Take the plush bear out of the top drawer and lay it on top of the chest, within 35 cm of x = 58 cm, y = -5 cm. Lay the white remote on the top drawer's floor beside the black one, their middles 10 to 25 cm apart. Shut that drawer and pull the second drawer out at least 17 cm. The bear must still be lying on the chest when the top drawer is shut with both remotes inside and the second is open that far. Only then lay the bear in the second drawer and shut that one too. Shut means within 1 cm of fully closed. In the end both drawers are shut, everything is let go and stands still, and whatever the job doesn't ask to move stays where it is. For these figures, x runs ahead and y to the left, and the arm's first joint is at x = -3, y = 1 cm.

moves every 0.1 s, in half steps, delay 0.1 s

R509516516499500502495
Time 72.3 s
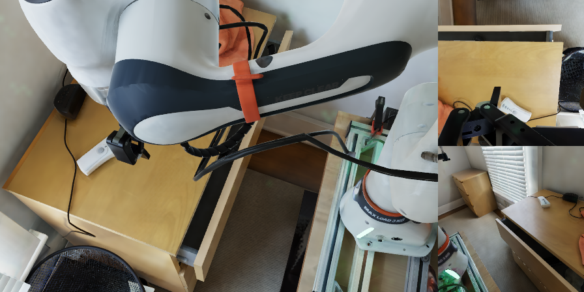C562 R477648338513599510465514408089e588578331

R517532531499500502495
R527550552498500503487
R535560565497498505490
R542562573498498506492
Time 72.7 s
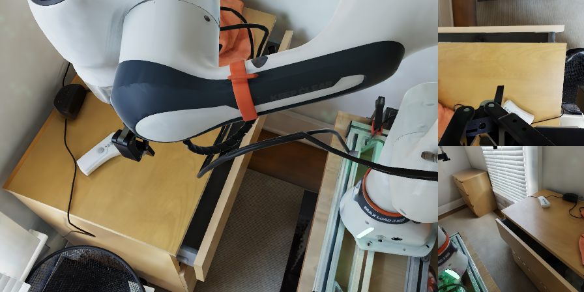C562 R478653341514599509464513408078e589578331

R539546556498496506500
R542544553500496507490
R542546555499496509490
R546554563499496509492
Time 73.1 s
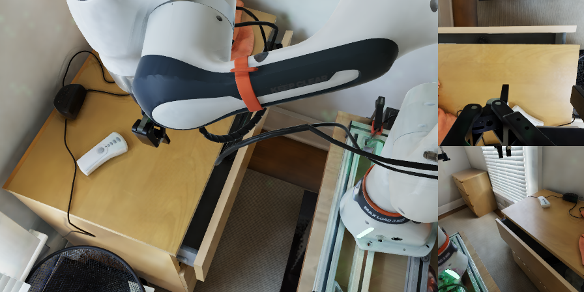C562 R482661350513599507464512407068e592578332

R540544554499498509500
R540546554500498507491
R541548557500496507491
R544554564499496509493
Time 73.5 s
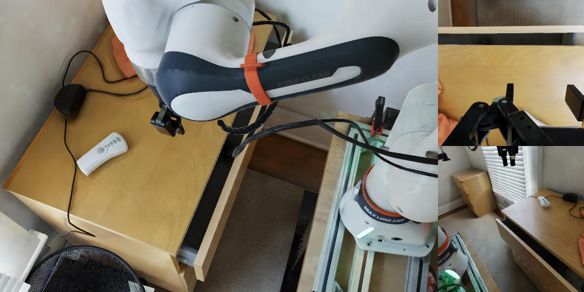C562 R487669358511599506464510407058e595578331

R538542555500496507500
R538544558500496507490
R540546559500496507490
R542552565502496508490
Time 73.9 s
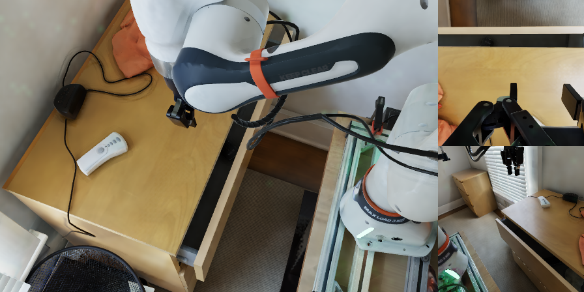C562 R491677366510599504464507407051e597578332

R538542555503496507500
R539544556503496507491
R538544558503496507491
R541552567501496506490
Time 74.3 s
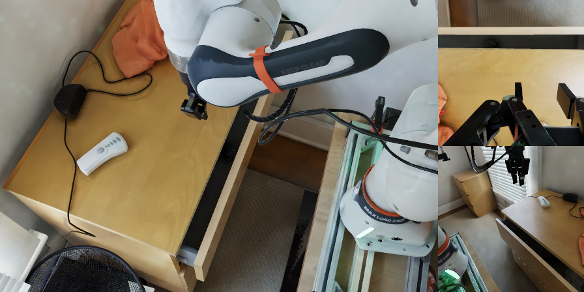C562 R495685374508600503464506407041e597578333

R535540555501496506500
R534544557501496506490
R531550560501496506490
R536558568501496506490
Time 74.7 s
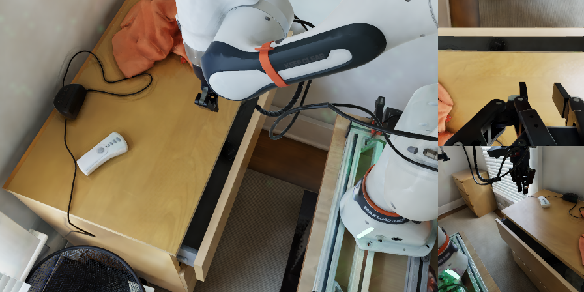C562 R500692382506600502464504407031e597578334

R531550558
R530552559501496503490
R530554562501496503490
R533560569499496504493
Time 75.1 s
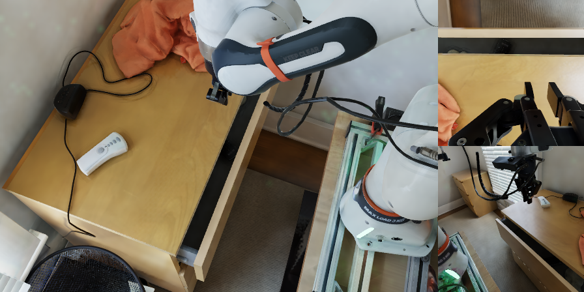C562 R505699389504600501464503407019e595578336

R529550556
R530552559501496503491
R530554559501496503491
R533560566499496504491
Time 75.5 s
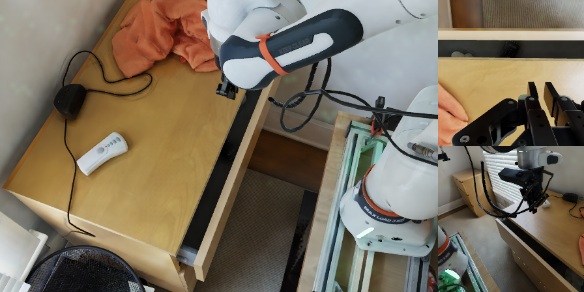C562 R509707398503600500465501406011e590578340

R528550555
R525560549501496503494
R519570542499496504494
R518582541499496504495
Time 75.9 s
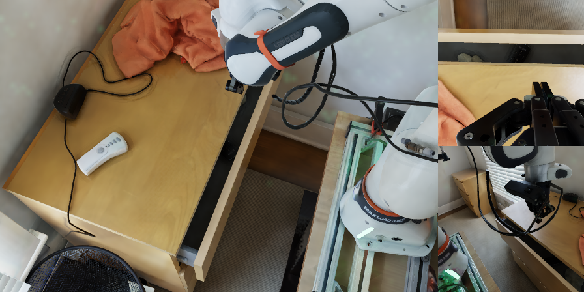C562 R513715405502600500466501406003e585579344

R516568533
R512572525
R505568518
R501566513
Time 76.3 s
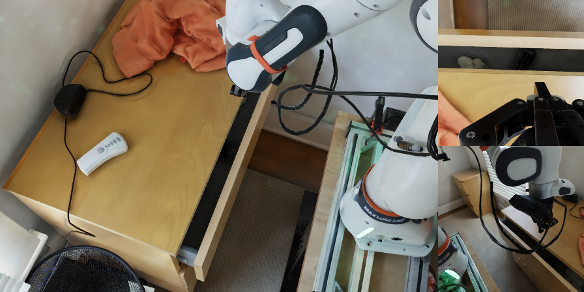C562 R516726409501600500467500406000e576580350

R500562510
R499552509
R497540508
R494530505
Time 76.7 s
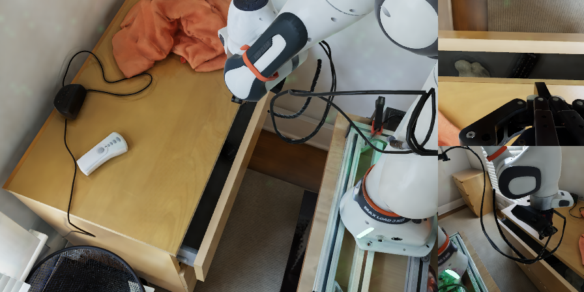C562 R517735410501600500466500406000e569583354

R491524506
R491520506
R491520506
R492520509
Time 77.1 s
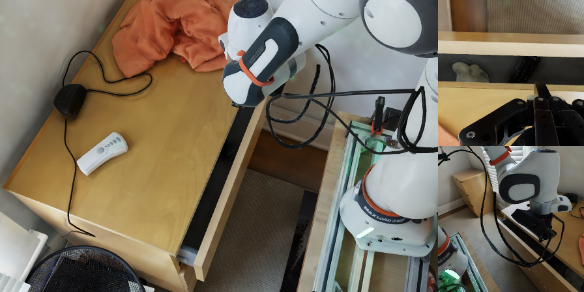C562 R517739410501600500466500406000e565584356

R492520509
R493514510
R492508512
R492504512
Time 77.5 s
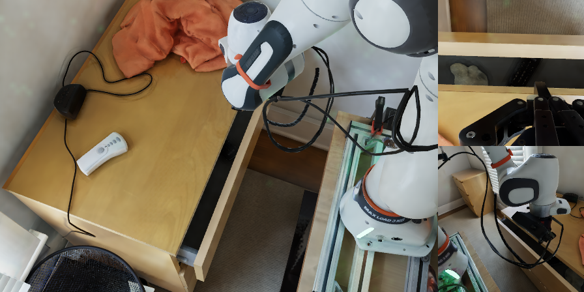C562 R517742409501600500467500406000e563585357

R492500512
R493498510
R493498510
R494500508
